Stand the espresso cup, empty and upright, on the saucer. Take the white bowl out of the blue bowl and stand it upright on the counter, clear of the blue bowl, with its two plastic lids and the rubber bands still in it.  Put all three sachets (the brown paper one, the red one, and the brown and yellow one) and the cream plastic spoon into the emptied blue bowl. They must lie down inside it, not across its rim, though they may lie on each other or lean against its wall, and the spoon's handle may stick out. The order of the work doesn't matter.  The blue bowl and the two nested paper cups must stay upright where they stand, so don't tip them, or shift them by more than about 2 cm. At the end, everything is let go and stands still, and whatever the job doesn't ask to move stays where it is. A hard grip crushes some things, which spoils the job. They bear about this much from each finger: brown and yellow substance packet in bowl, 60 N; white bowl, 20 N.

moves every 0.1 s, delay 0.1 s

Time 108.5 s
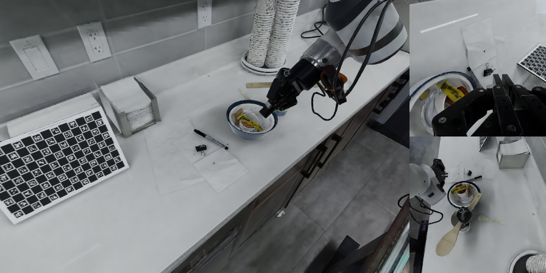C547 R542604366434569469438427470009e648496308

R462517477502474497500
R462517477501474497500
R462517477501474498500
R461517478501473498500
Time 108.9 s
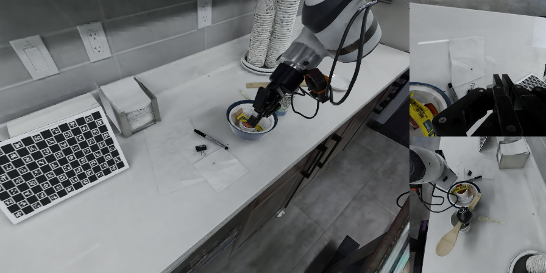C547 R532605357444569455447428456009e641499313

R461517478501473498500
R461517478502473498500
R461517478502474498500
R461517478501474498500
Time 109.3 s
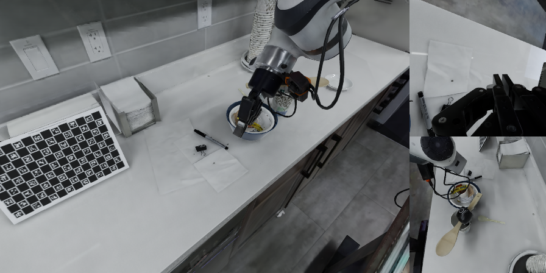C547 R522605347457569442459428444009e632503318

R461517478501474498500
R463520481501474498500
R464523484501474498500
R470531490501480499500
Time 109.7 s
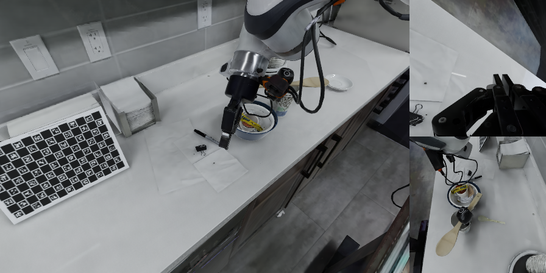C547 R512606338472570434474428435009e622509322

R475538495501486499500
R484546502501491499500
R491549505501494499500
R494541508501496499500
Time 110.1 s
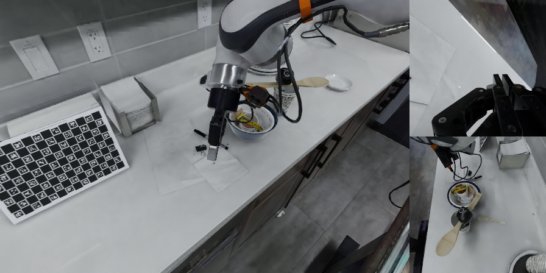C547 R506613333481570431482428432009e614516325

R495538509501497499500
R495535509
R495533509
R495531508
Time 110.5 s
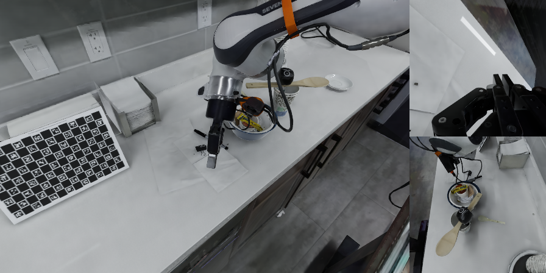C547 R506620333483569430483428433009e611520327

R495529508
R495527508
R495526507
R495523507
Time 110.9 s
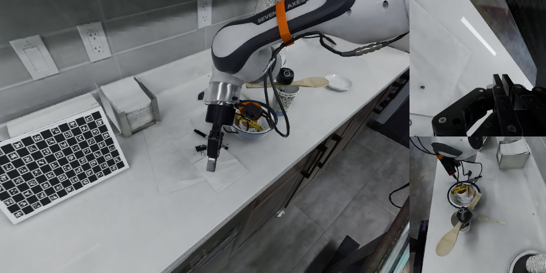C547 R506624334483569430483428433009e610522328

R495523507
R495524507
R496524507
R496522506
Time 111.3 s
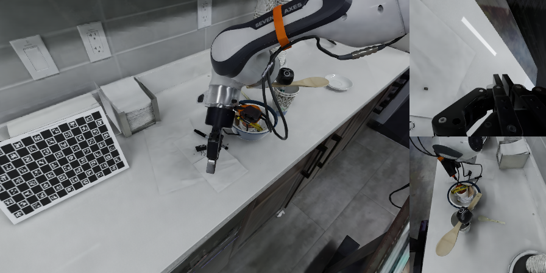C547 R506627334483569430483428433009e609523329

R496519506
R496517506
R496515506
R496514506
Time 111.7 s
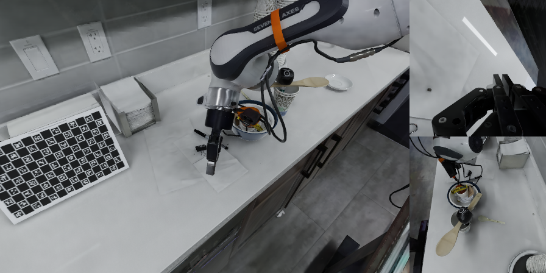C547 R505629334483570430483428432009e608524329

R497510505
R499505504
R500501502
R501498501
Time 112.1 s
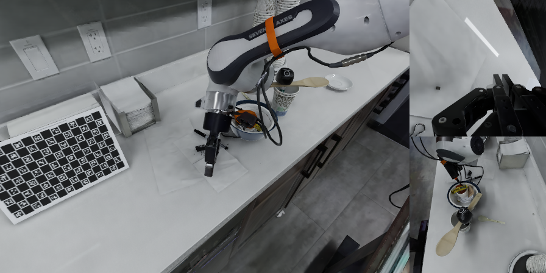C547 R504632335484570431484429431009e607526331

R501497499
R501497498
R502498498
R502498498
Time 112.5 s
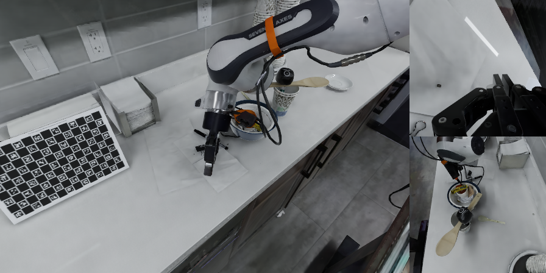C547 R504632336484570431484429431009e607526331

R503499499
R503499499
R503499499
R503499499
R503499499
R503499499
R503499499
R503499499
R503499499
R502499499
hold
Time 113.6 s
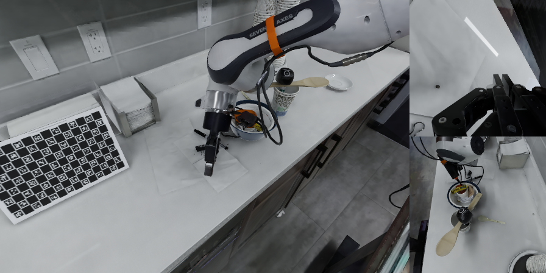C547 R504632335484570431484429431009e607526331

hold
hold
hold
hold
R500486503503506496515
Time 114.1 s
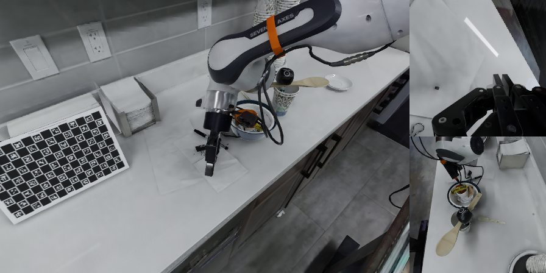C547 R505632335484570431484429431009e608525331

R500472505506511493515
R502462509509515490512
R503458511512517489500
R507465516513519488500
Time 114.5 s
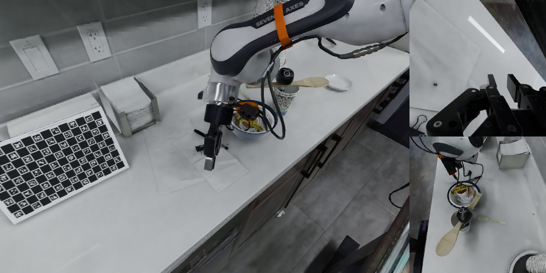C547 R505625337483574435473433431024e610521328

R511474521513519488500
R514485527512520488500
R516492532511520488500
R516496535511520488500
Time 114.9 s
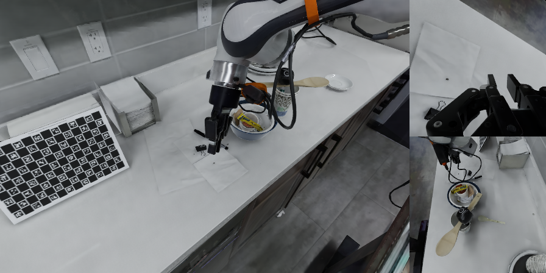C547 R508615344483583448453446430024e615513322

R515496535511519488500
R514495535511519488500
R513494534512519488500
R512494534512519489500
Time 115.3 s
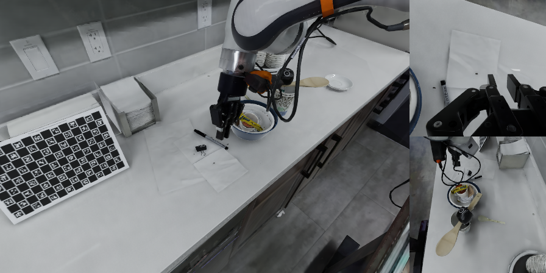C547 R515613355486590459434461436024e619510320

R512494533512519489500
R511494533511519489500
R511494534511519489500
R511494534511519489500
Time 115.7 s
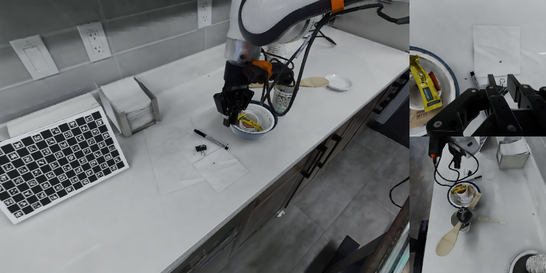C547 R521611366491595472419477446024e620509319

R510493535511519489500
R509492535511519488500
R508491535511518488500
R508491535511518487500
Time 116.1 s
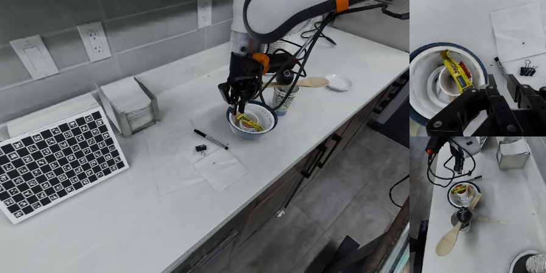C547 R527608377498599483408492461024e621508318

R507492535511518487500
R500497525507513491500
R498500524507512492500
R498501524507511492500
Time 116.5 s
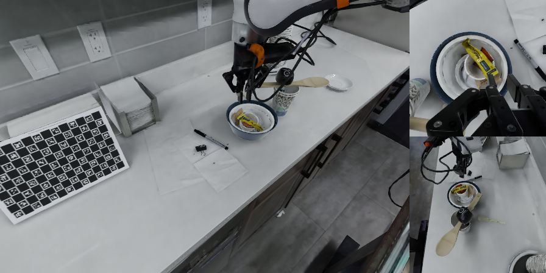C547 R533605385507599492403505476024e620509319

R498501524507511491500
R495502517505508493500
R493502515504507494500
R493502514504506494500
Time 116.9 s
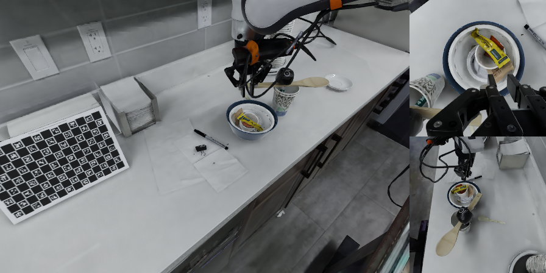C547 R536604391513599496402512486024e619510320

R493502513504505495500
R493502513504505495500
R493503512504505495500
R493503511504504495500
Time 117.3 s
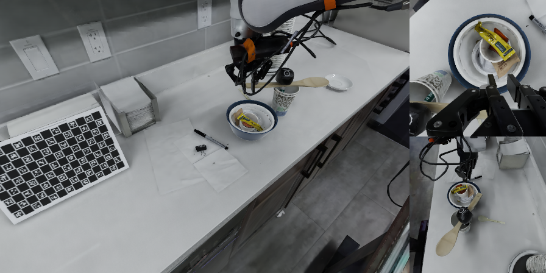C547 R537603394516599498402516492024e617511320

R493503511504504495500
R491504508503503496500
R490504506502502497500
R489505504
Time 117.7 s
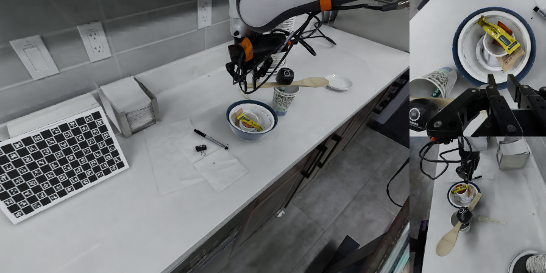C547 R538602397519598500402519496024e616512321

R489505503
R490505502
R490505501
R491504501
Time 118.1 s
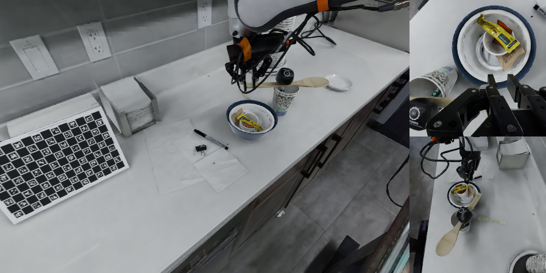C547 R538602397520598500402520497024e615513321

R493503502
R496501502
R499500502
hold
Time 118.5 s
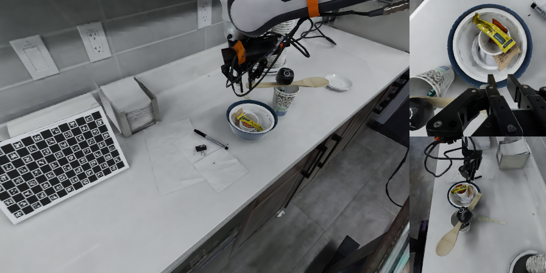C547 R535604397521598501402521497024e613515322

R501498500
R501499499
R501499498
R501500498
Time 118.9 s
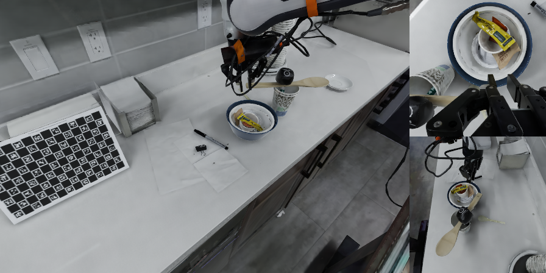C547 R536603398521598501402521497024e612516322

R501500498
R501500498
R501500498
R501500498
R501500498
R501500498
R501500498
R501500498
R501500498
R501500498
R501500498
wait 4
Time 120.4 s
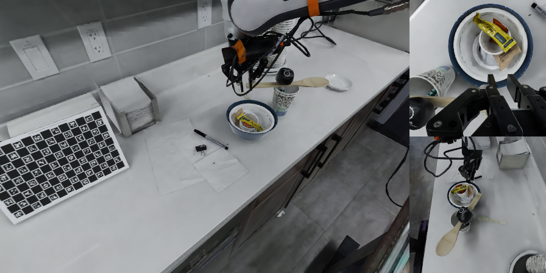C547 R536603397521598501402521497024e613515322

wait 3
R487508500500504500500
R474516499500508498500
R466521498500510498500
R457528499500513497500
R455530501499514496500
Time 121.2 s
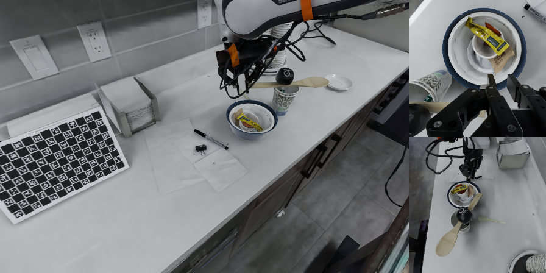C547 R532606396522598500402522503024e610518323

R457528502499513496500
R466521504499509497500
R475521504500506498500
R483520504499505499500
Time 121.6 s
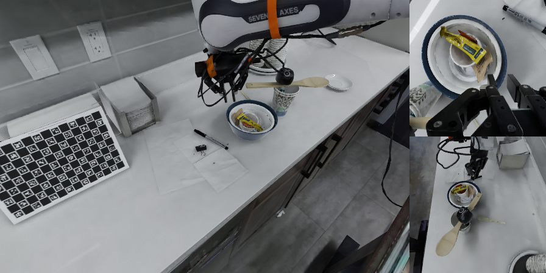C547 R523613395525597497404525512024e602529326

R488519502499504499500
R491515501499503500500
R493513500499503500500
R493512500
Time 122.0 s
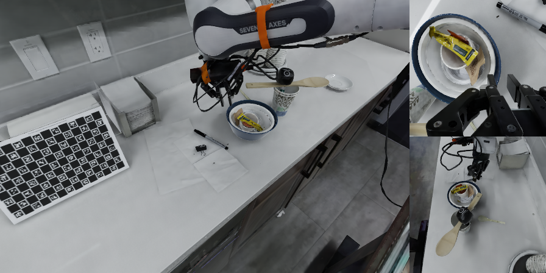C547 R521617396526596497405526514024e599533327

R494513500
R494515500
R495516500
R495517500
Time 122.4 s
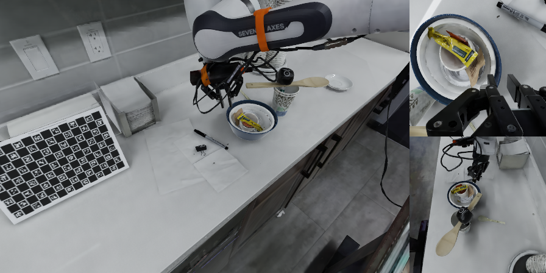C547 R522619396527596497405527514024e599534328

R495514499
R495511499
R495509499
R495508499
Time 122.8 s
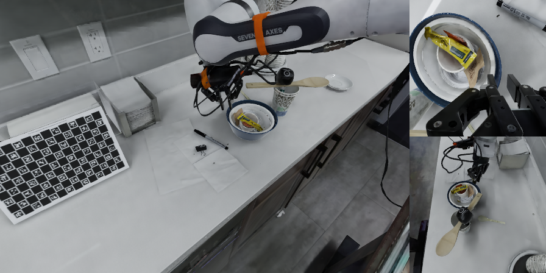C547 R522621396527596497405527514024e598534328

R495508499
R495507499
R497505500
R498502501
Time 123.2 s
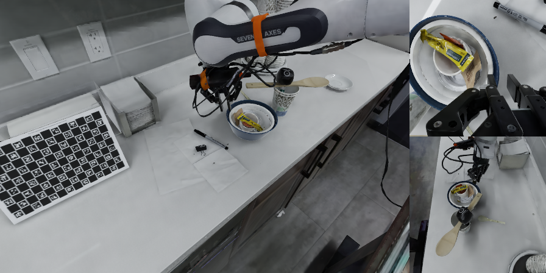C547 R521623395526596496405526516024e598535328

R498500501
R498498501
R498498501
R498498501
hold
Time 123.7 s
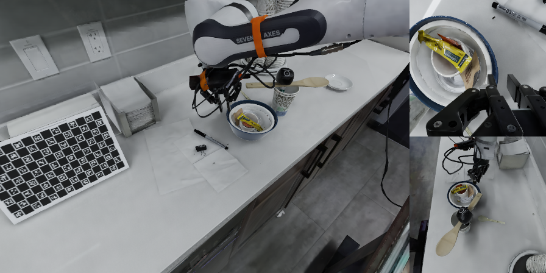C547 R521623395526597496405526516024e598535328

hold
hold
hold
hold
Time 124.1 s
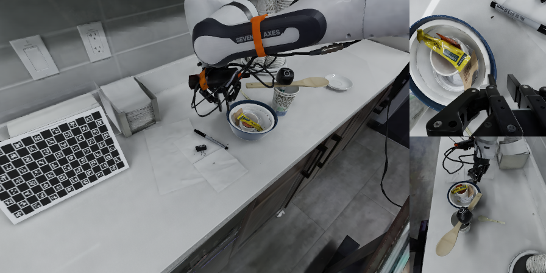C547 R520623396525597496405525516024e598535328

hold
hold
R502499499
R502499499
hold
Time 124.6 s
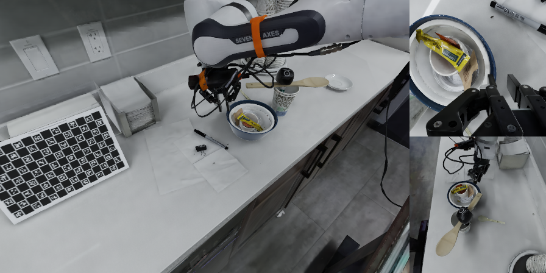C547 R520623396525597496405526516024e598536328

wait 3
R501504499
R502508499
R502512499
R503516499
R503518499
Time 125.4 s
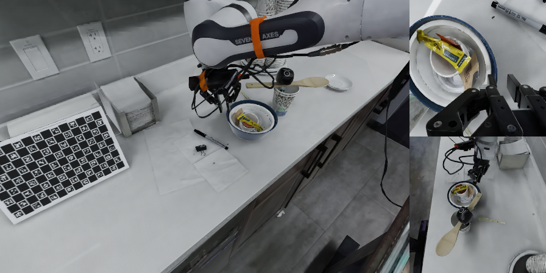C547 R521624396526596496405527516024e598536328

R502519500
R503518500
R503516500
R504515499
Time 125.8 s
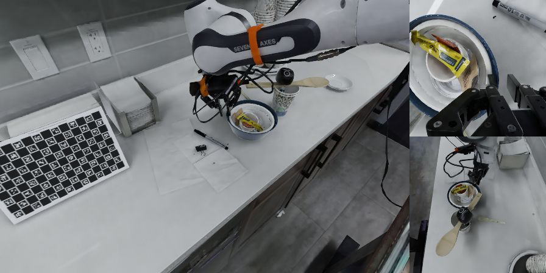C547 R521628395527596495405527516024e597537329

R505514499
R505513498
R507516498
R509518498
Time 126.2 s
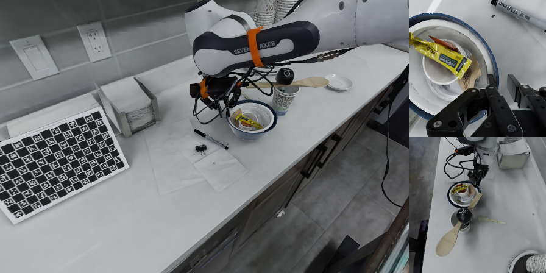C547 R521629396526596496405527516024e597537329

R509519498
R509517497
R508514497
R505509498
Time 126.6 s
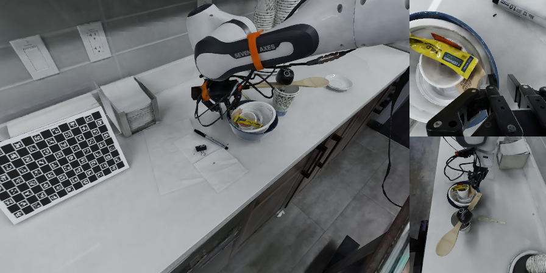C547 R522632396527596496405527516024e597537328

R504506498
R503505498
R503504498
R503503497
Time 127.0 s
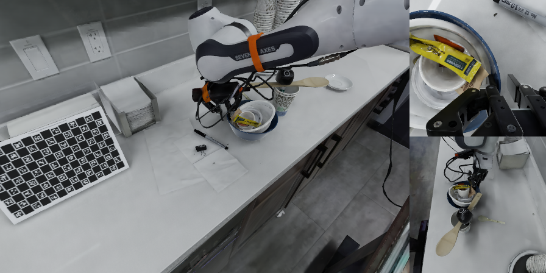C547 R523634396526596496405526516024e598536328

R503502497
R502501498
R501499498
R501497499
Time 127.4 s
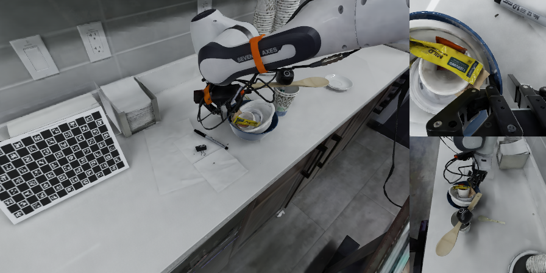C547 R523635395525597496405526516024e598535328

R500497500
R500497501
R501498501
R501498502
